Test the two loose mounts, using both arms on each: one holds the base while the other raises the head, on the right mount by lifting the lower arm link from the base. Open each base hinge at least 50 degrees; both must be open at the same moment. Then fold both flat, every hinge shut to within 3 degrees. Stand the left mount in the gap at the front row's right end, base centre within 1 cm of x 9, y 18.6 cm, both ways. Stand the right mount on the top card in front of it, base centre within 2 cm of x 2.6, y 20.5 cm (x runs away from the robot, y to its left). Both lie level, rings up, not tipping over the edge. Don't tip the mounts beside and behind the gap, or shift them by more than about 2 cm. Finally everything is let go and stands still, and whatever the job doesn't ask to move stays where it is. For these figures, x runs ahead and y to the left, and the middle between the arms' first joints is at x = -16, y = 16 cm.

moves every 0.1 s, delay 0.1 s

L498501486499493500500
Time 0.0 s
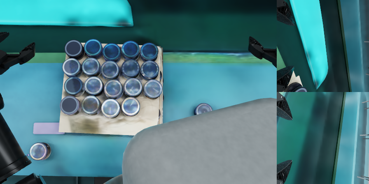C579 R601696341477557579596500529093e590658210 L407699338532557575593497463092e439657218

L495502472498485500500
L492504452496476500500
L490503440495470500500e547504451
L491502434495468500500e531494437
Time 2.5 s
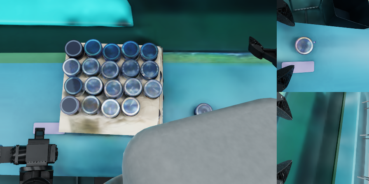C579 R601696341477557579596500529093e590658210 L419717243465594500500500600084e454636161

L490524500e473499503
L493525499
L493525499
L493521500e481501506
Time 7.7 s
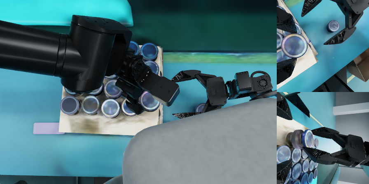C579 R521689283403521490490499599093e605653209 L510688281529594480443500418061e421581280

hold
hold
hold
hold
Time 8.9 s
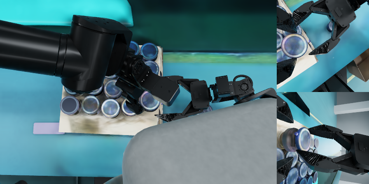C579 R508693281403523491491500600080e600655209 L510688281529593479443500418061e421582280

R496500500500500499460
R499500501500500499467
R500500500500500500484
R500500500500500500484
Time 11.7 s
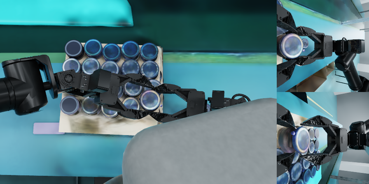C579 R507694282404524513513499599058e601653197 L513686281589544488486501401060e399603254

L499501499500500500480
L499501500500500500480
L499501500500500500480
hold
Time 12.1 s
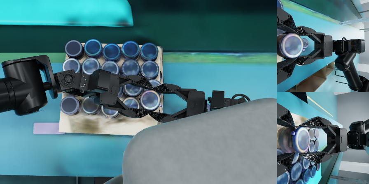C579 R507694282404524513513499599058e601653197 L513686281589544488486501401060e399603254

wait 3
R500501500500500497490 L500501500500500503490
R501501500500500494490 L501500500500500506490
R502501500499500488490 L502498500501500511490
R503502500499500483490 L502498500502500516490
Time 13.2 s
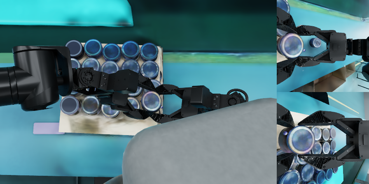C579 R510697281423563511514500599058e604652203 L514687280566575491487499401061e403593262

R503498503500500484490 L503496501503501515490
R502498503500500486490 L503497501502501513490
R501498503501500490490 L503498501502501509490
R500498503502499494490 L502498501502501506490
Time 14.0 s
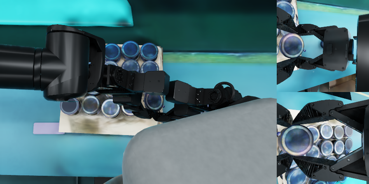C579 R511698281437577511514498599058e603654213 L514687281552585494488500401061e410589272

R499498500
hold
hold
hold
hold
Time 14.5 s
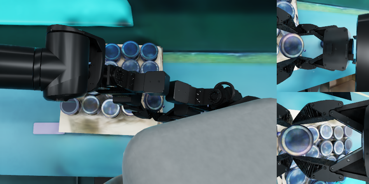C579 R511697281437577511514498599058e603654213 L514687281552585494488500401061e410588272

hold
L500500500500500500520
L500500500500500500520
L500499500500500500517
R502503502 L500499500500500500507
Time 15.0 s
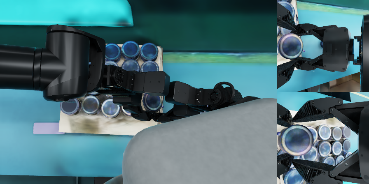C579 R510696281436577510513497599058e603654213 L514686281552585494488500401078e410588271

R502503502 L492488501
R502502501 L485477502
R502501498501505505490 L472475501500495492500
R503501496503509510490 L462477498500491484500
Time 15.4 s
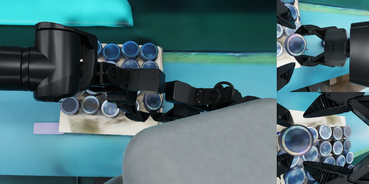C579 R510696282435575513516496599058e603653207 L510678281556583495488502401080e402587260

R506503489503513515490 L453488493498486481500
R508503487504517520490 L455492491498485479500
R511507484504519521490 L464498491498488485500
R514510483503519520490 L473501495498491490500
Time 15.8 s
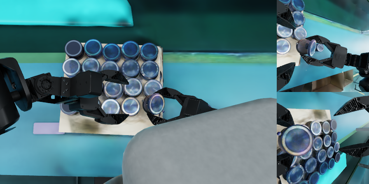C579 R511694279422551535538494592058e601647184 L493674279576565505505501400080e387590229

R509517487503518518490 L489500497499496495500
R505524493504518516490 L494504499
R498533499504516512490
R493541503503515509490e481516513
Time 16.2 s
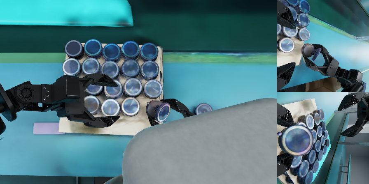C579 R513702277424528559561498579058e596642173 L490674279578562507509500400080e386591220

R491533505502509505490e492517521
R492525502500503502490
R496511503
R498506501e508504510
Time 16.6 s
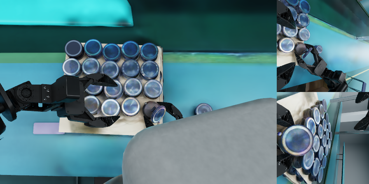C579 R510712279428523566568500573058e592647178 L490674279578562507509500400080e386591220

R499502501e513502510
hold
R499500499500499500517
R500500500500499500517
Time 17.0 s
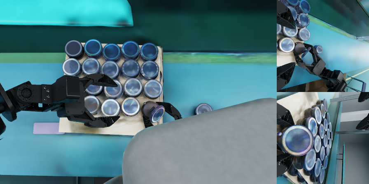C579 R510712279428522566568500573063e595648180 L490674278578562507509500400080e386591220

R500500500500500500514
R501500500500500500506e506500504
Re506500504
hold
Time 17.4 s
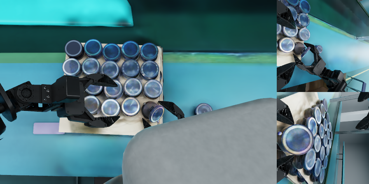C579 R510712279428522566568500574073e596647180 L490674278578562507509500400080e386591220

hold
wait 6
R509498492
R519496483
R535498473500499499519
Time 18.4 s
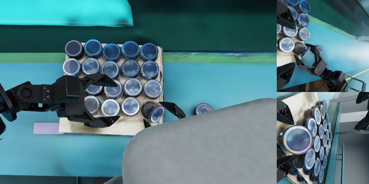C579 R515711275428522566567500574075e601644179 L490674278578562507509500400080e386591220

R546498467499498498519
R555506472497495496515
R558510479497493496507
R561515489497493495500
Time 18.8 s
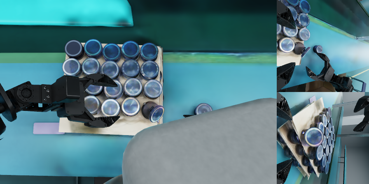C579 R534711265425525561563500578093e612637177 L490674278578562507509500400080e386591220

R561519491497493494500
R559522502497493495500
R557527511497493495500
R550527521499495495500
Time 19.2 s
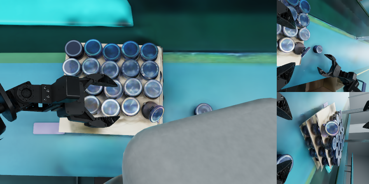C579 R557720264420533551554501584093e621635185 L490674278578562507509500400080e386591220

R545527524499496496500
R531520518499497498500
R521514514499498498500
R508507506
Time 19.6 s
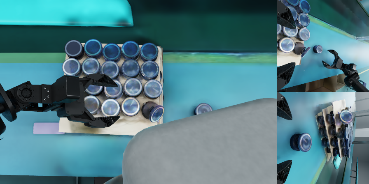C579 R571729271419538546550500587093e622639194 L490674278578562507509500400080e386591220

R502501503
hold
Re496502497
R500501498e496503497
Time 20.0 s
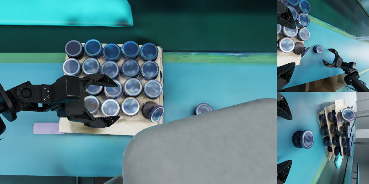C579 R572729272419538546549500587093e621640196 L490674278578562507509500400080e386591220

hold
hold
hold
hold
R493504503500500500488
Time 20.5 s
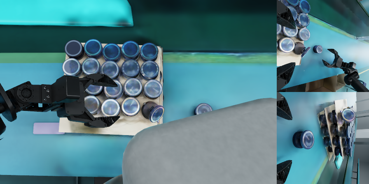C579 R572729272419538546549500587093e620641196 L490674278578562507509500400080e386591220

R486507507500500500488
R481509511500500500490
R479510513500500500495
R478511513
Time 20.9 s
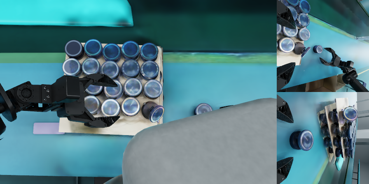C579 R565733275419538545549500587081e617644198 L490674278578562507509500400080e386591220

R479511513
R482509511
R485507510
R492504506
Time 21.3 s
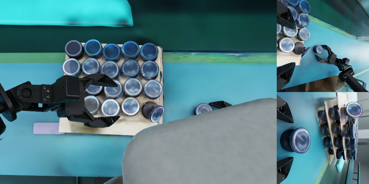C579 R558737279419538545549500587081e613648201 L490674278578562507509500400080e386591220

R498502503
hold
hold
hold
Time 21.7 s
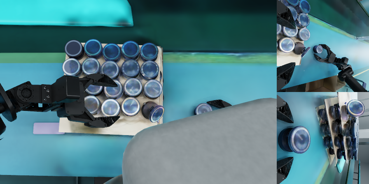C579 R557737280420538546549500587081e612649202 L490674278578562507509500400080e386591220

hold
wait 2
R499500500500500500460
R499500500500500500460
R500500500500500500467
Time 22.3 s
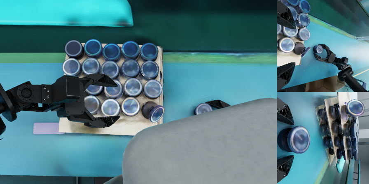C579 R557737280419538546549500587057e612648202 L490674278578562507509500400080e386591220

R500500500500500500484
R500500500500500500484
R500500500500500500484
R501488500
R501475500
R500454500
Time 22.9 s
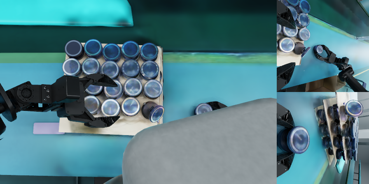C579 R557733280420538545549500587058e616644199 L490674278578562507509500400080e386591220

R498442499
R491436498501496501490
R486437498501494501490
R478439499501492501490e524470497
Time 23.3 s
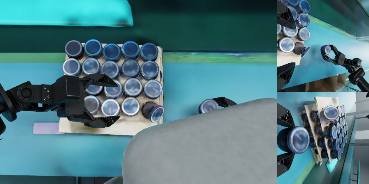C579 R555710280418538543546500589058e629631192 L490674278578562507509500400080e386591220

R472443498501491501490e519475501
R459453499501492501490
R450465500501492501490
R441478499501492502490
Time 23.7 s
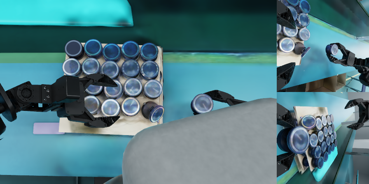C579 R537692280413539532535501594058e633628195 L490674278578562507509500400080e386591220

R438489501501494501490
R435494500501495501490
R435493500502495502490e466538511
R439494500501495502490e465535511
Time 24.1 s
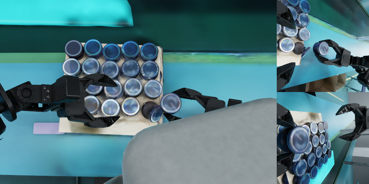C579 R515692280412539526529500596058e625638199 L490674278578562507509500400080e386591220

R443494500501495502490
R459494501501496502490
R473496500
R488499500
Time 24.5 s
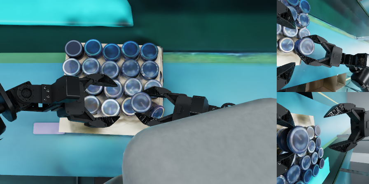C579 R497691280410538522524500597058e615647203 L490674278578562507509500400080e386591220

R495498500
hold
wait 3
L509507501
L517513501
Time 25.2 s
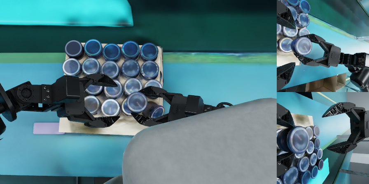C579 R497690280410537522524500597058e614648204 L492676279578562508510501400080e386592225

L523518499
L525520499
L523518498
L520515498
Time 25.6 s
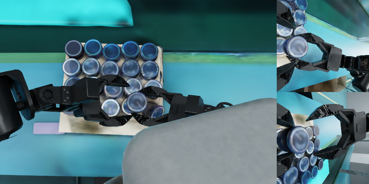C579 R497690280410537522524500597058e614648204 L500682280578562508510501400080e388593235

L511509499499501500460
L503503498499501500460
L500501500500500500468
L500500500500500500480
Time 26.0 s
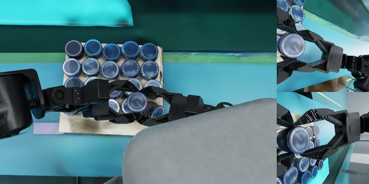C579 R497690280410537522524500597058e614648204 L503684279578562507509500400061e390593240

L500500500500500500480
L500500500500500500480
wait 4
L500497499
L500494499
L502487497
L505481494
